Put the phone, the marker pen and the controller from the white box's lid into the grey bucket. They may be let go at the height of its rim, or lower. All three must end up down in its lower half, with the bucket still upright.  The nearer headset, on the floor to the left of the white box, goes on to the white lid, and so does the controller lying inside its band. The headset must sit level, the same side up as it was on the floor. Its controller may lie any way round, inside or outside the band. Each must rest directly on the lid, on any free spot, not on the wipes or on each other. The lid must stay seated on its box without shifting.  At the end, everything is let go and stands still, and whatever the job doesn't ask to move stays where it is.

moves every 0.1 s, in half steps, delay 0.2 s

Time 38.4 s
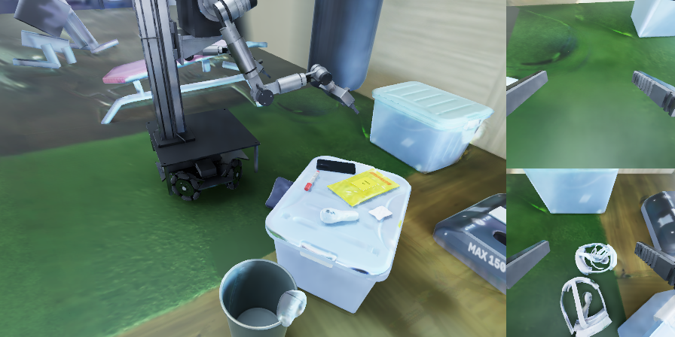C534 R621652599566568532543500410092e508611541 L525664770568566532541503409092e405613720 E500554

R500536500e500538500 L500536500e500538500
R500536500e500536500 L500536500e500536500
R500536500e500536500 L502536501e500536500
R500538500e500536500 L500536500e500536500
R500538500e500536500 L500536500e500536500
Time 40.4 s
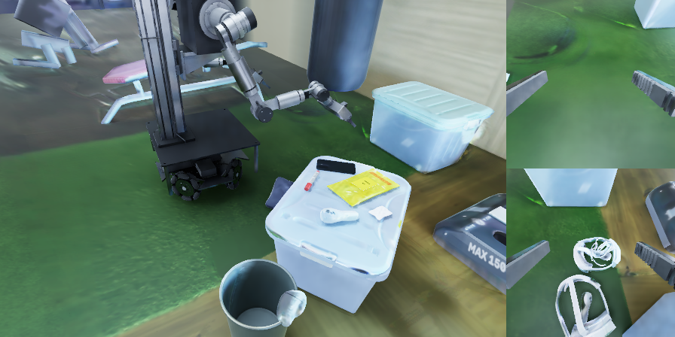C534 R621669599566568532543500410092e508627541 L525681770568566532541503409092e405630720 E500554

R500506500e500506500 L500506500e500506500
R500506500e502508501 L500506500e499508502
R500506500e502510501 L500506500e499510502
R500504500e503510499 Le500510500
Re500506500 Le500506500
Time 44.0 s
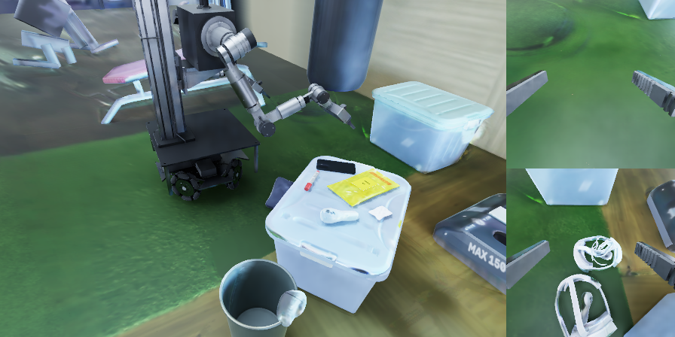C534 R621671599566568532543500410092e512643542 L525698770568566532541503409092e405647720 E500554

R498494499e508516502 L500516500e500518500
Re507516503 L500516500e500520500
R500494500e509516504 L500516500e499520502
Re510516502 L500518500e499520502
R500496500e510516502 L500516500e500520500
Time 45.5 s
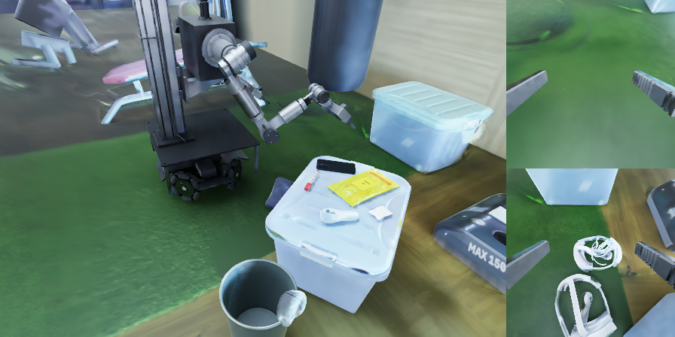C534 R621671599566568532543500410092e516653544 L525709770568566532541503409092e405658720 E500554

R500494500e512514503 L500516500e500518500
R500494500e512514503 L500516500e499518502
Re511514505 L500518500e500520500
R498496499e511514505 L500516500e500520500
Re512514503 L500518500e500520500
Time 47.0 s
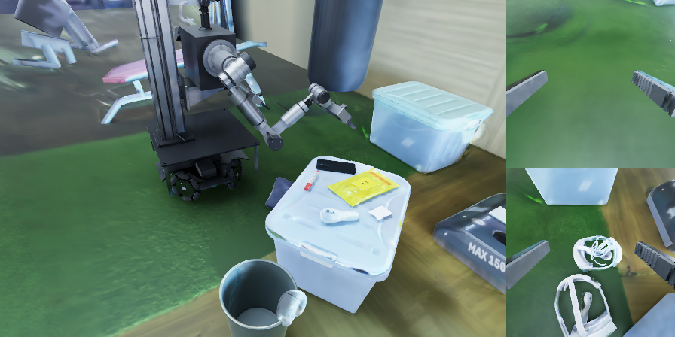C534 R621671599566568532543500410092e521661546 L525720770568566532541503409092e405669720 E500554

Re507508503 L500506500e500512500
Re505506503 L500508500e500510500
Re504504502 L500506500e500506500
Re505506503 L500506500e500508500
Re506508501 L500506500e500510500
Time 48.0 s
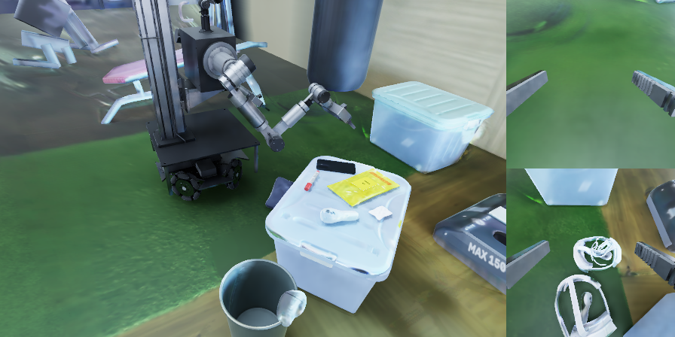C534 R621671599566568532543500410092e523662547 L525722769568566532541503409092e405671720 E500554

Re505506503 L500506500e499510502
Re504504500 L500506500e500508500
Re506506501 L500506500e500510500
Re507508503 L500506500e500512500
Re504506502 L500506500e500506500
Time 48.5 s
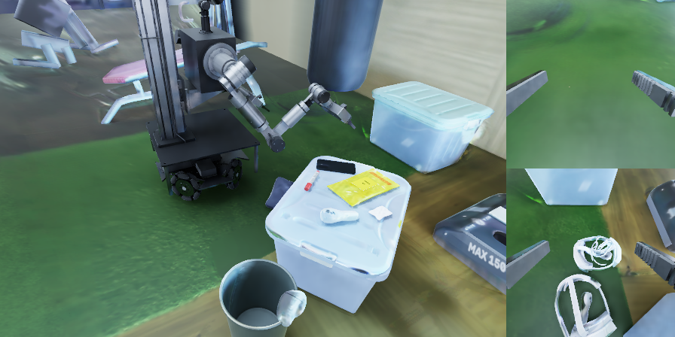C534 R621671599566568532543500410092e524663547 L525723769568566532541503409092e405672720 E500554

Re502502501 Le500502500
Re502502501 Le500502500
Re502502501 Le500502500
Re502502501 Le500502500
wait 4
R490502484499498502500
R479502468
R468502450497494505500
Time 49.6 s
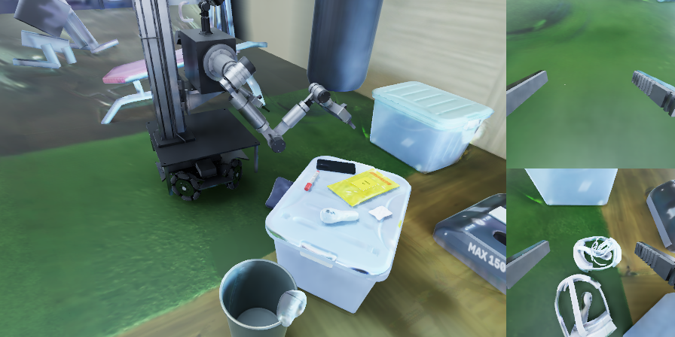C534 R621671599566568532543500410092e524664547 L525724770568566532541503409092e405673720 E500554

R461502438497492507500
R448502417493488510500
R438504401491484515500
R432502389490480517500
R431502388487478518500
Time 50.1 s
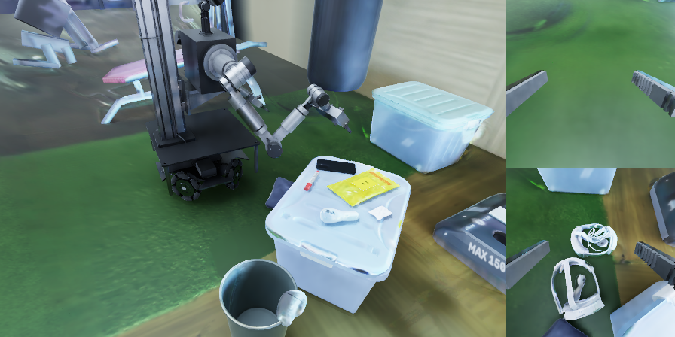C534 R610671582558574534551500414092e523664534 L524724770568566533541503409092e405673720 E500554

R429502388484476519463
R430500386484476519463
R430502386483476518473
R430502386483474518486
R428502385481476518494
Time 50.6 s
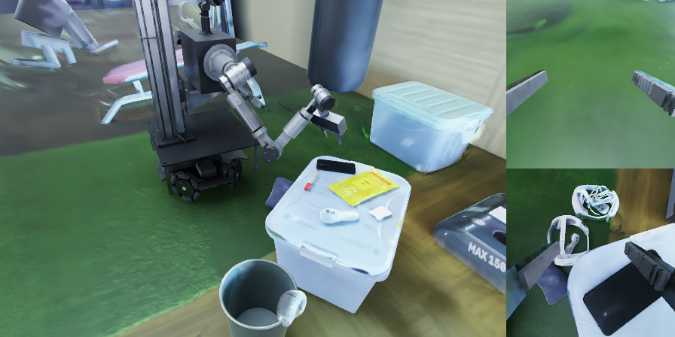C534 R592671553537587534568500427065e522657512 L524724770568566533541503409092e405673720 E500554

R430502386482478516500
R429504388483478514500
R429506388483480512500
R434508396484484510500
R439510403488488508500
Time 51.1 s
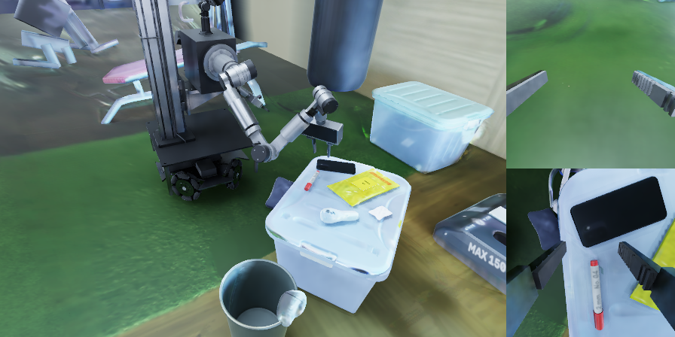C534 R573672523517595525583500444056e515648493 L524724770568566533541503409092e405673720 E500554

R458514434493492506500
R474518461496496503500
R489512482
R496506494
hold
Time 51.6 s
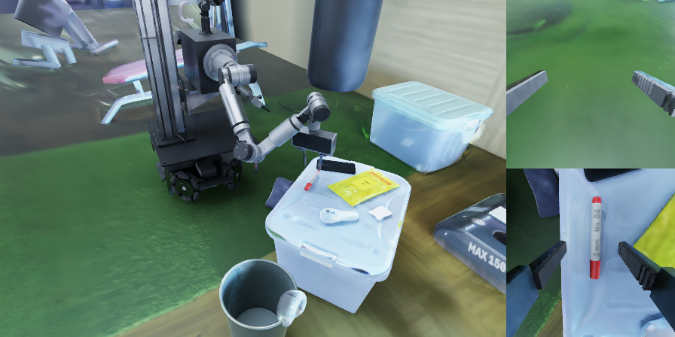C534 R561674505510598518587500451056e503644483 L525724770568566532541503409092e405673720 E500554

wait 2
R504514500
R510528498500502500500
R512548499
R510562498499504502500
R504552500
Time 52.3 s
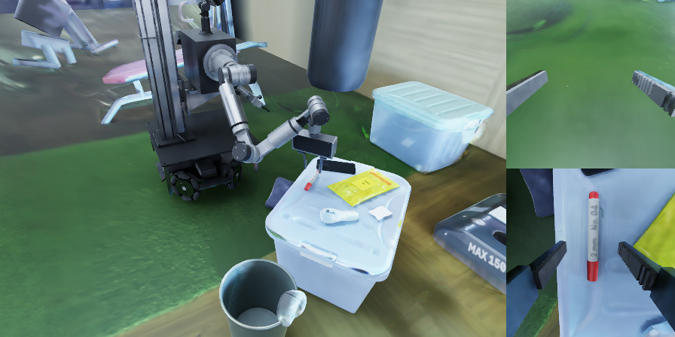C534 R563678504511598518587499451056e501645484 L525724770568566532541503409092e405673720 E500554

R500536500
R500526500
R498524499
R500514500500500500460
R499504502500500500460
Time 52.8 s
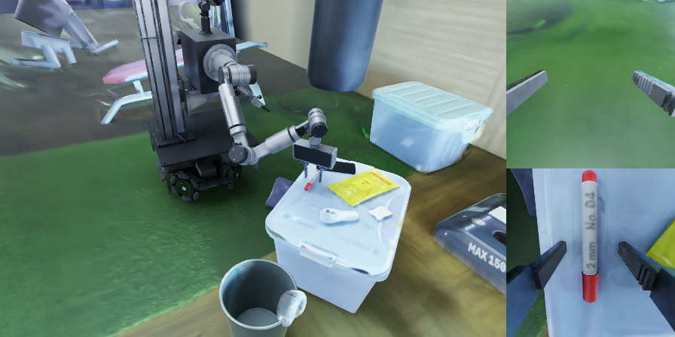C534 R564689504511598518586500449056e497649486 L525724770568566532541503409092e405673720 E500554

R500500500500500500460
R498502499500500500467
R500502500500500500480
R500502500500500500484
R500500500500500500484
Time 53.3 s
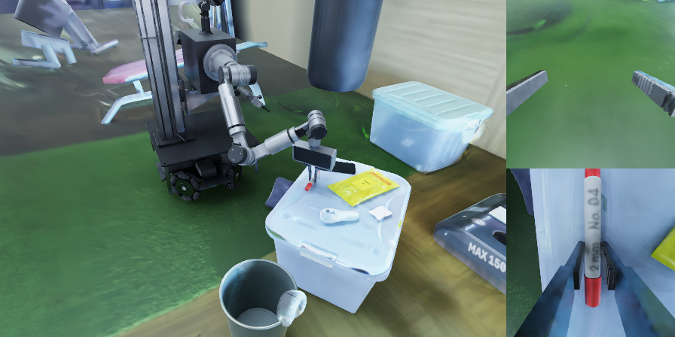C534 R564690504511598518586500449016e496649487 L525724770568566532541503409092e405673720 E500554

R500500500500500500484
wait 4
R499488497
R496474494500502500490
R487468476501508498490
R479468459501512498490
R462476430502518501490
R449478406503524499490
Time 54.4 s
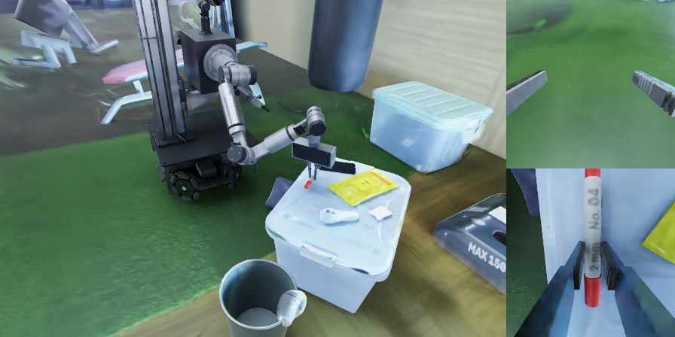C534 R562685501512598518584499446016e495648485 L525724770568566533541503409092e405673720 E500554

R441486395503532499490
R439494390503536499490
R438498387501540498490
R437500389502542496490
R437502389504544497490
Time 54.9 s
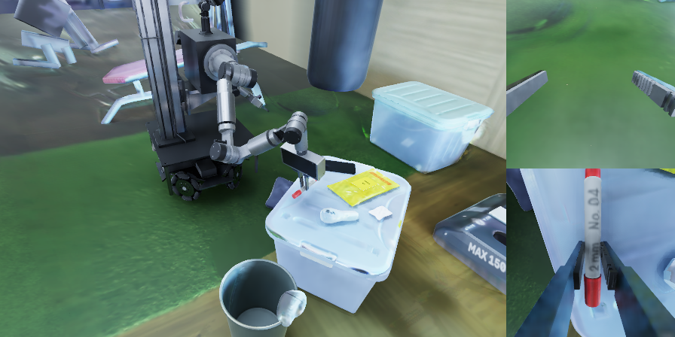C534 R549680476518597516567500426016e483645482 L524724770568566533541503409092e404673720 E500554

R438504387504546497490
R438502387502546496490
R438502387502546496490
R438508387502546496490
R440514388500546496490
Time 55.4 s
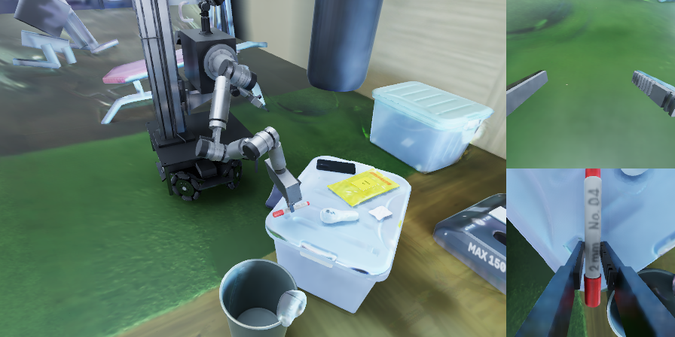C534 R533680446526596509532500405016e473642482 L524724770568566533541503409092e405673720 E500554

R440528392499546497490
R442538393499544497490
R447558402500542496490
R449574410500540496490
R463584432499534497490
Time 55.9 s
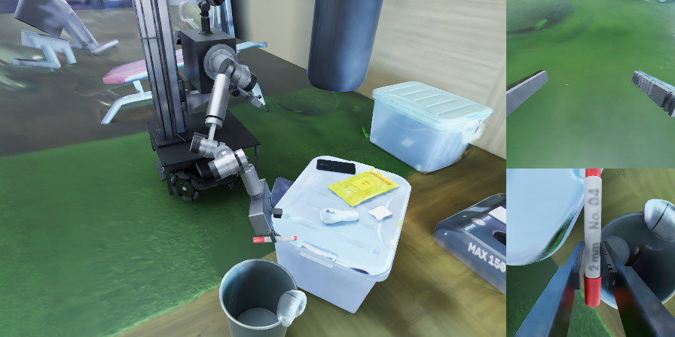C534 R517687416531595496490499400016e469638479 L524724770568566533541503409092e405673720 E500554

R475586451499528497490
R483582470501520498490e503508504
R489574482501516498490
R494572489499514497490
R498572495498514499490
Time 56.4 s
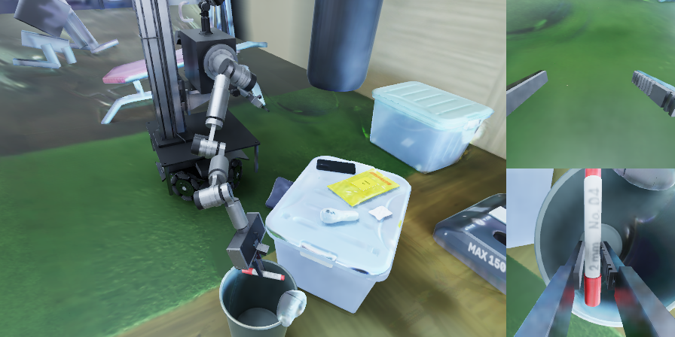C534 R509708401531594488464500407016e470639480 L524724770568566533541503409092e405673720 E500554

R498560499500508500490
R500546500
R500524500500500500524
R503506499500500500524
R500502500500500500518
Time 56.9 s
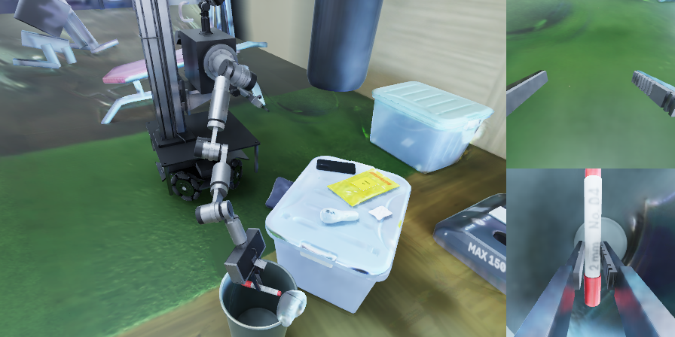C534 R508723400531594485457499410018e472641481 L524724770568566533541503409092e405673720 E500554

R500500500500500500505
hold
hold
hold
hold
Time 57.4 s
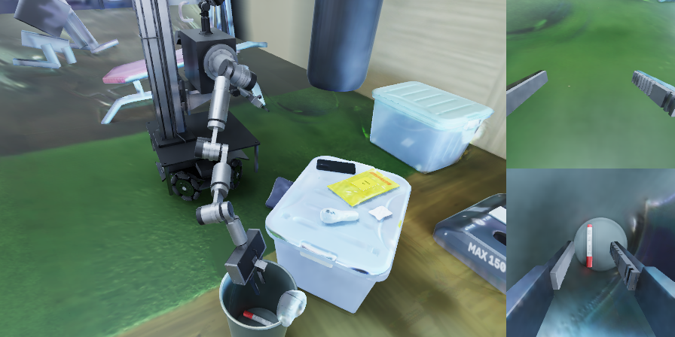C534 R508723400531594485457499410039e472641481 L524724770568566533541503409092e405673720 E500554

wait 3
R500484500
R500468500
R502448501
R501434503
R506414511501498503500
R511398518
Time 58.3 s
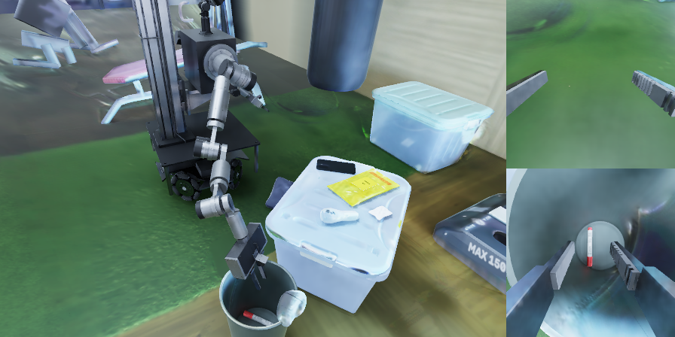C534 R509714400531594485457500410039e471641481 L524724770568566533541503409092e405673720 E500554

R523394535499496502500
R534396551499494502500
R547414570
R553432584501496503500
R561456597503494503500e508518512
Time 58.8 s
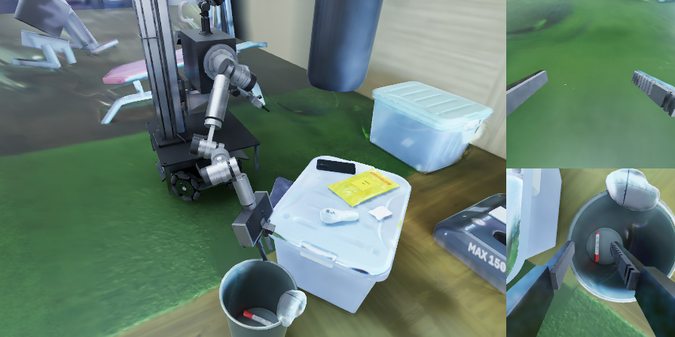C534 R515688410530594486459499409039e468640481 L525724770568566533541503409092e405673720 E500554

R566472601503494503500
R569486603501494503540
R569496603501496503540
R568500604501496503540
R570500605501494503530
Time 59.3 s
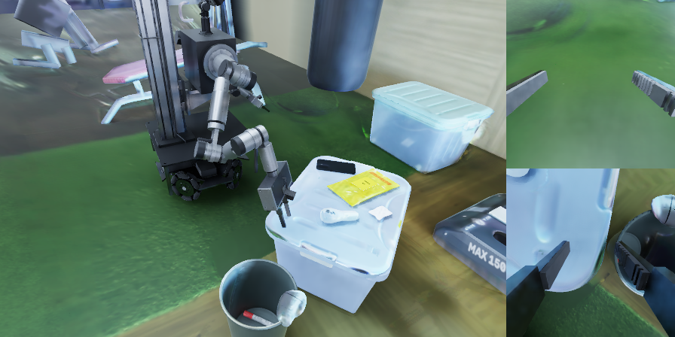C534 R531679435528595489463500407055e472645485 L525724770568566533541503409092e405673720 E500554

R570502605501494503517
R568500604501494503500
R570500605501494503500
R570500605501494503500
R570500605
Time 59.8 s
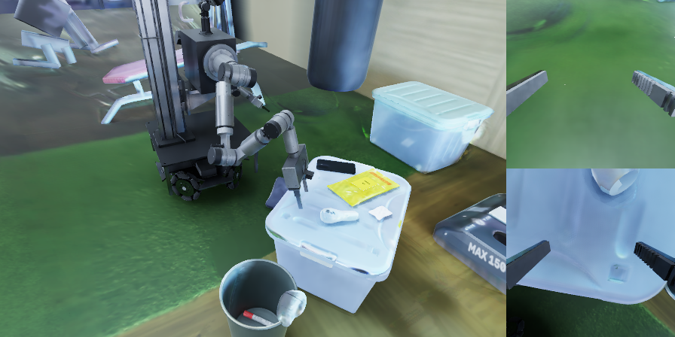C534 R549679464525596491467500406091e484652489 L525724770568566533541503409092e405673720 E500554

R571498603501494503500
R571498603501494503500
R571498603499496502500
R570500605499496502500
R571498603501496503500
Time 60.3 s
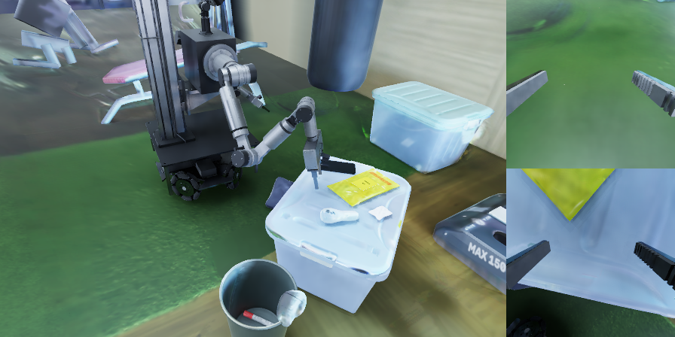C534 R567679492523597493471500404091e503654495 L525724770568566532541503409092e405673720 E500554

R573498604
R572498606502496501500
R565498598
R559498587500498500500
R542500561e544490538
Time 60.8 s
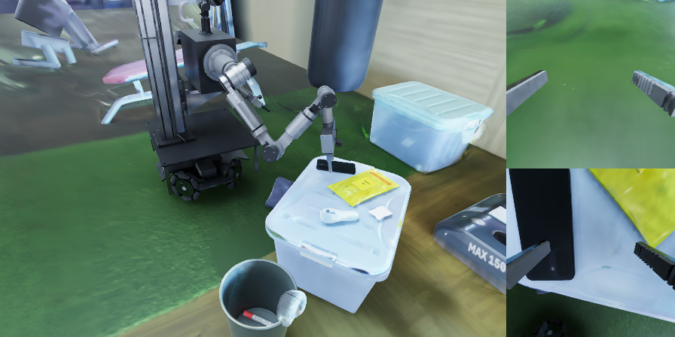C534 R586679519521598494473500404091e525654508 L525724770568566532541503409092e405673720 E500554

R527498541e528492522
R513500519
R504500506
hold
hold
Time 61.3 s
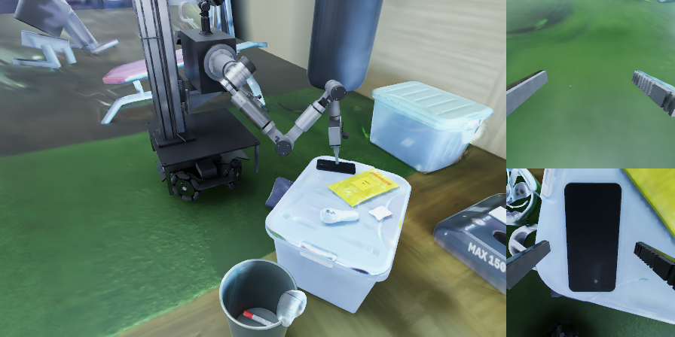C534 R594679532521598495475500403091e534653517 L524724770568566533541503409092e404673720 E500554

R499520497
R500538496
R499544497
R498544499
R498536499
R498526499
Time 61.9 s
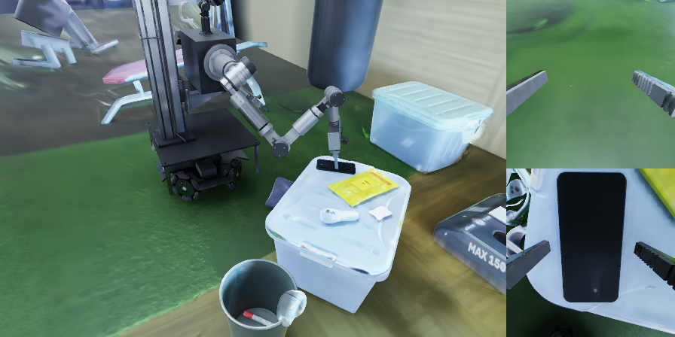C534 R594685531521598495475500403091e531655517 L524724770568566533541503409092e404673720 E500554

R500514500500500500460
R499506502499500502460
R499502502499500502460
R500500500500500500460
R500500500502500501460
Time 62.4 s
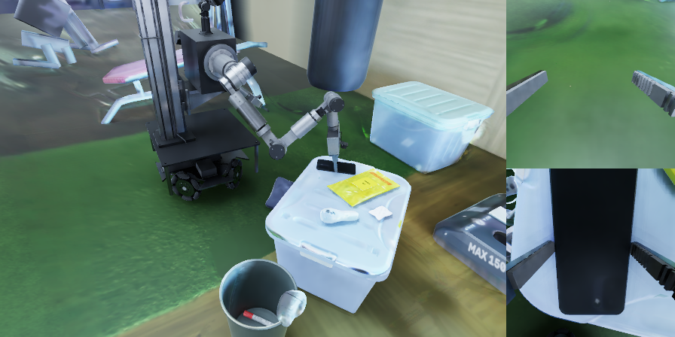C534 R594690531521598494475500403081e528657516 L524724770568566533541503409092e404673720 E500554

R500500500502500501460
hold
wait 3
R500486500
R500472500500502500490
R500454487499506497490
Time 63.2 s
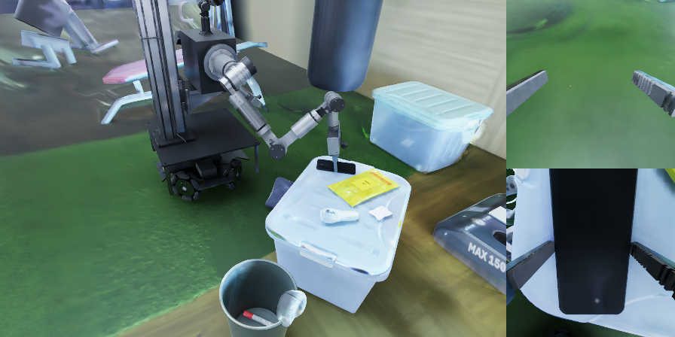C534 R594690531520598495474500403081e528656516 L524724770568566533541503409092e404673720 E500554

R497442474499508497490
R489438438501512498490
R483438408501516498490
R475454384498522499490
R470470375498524499490
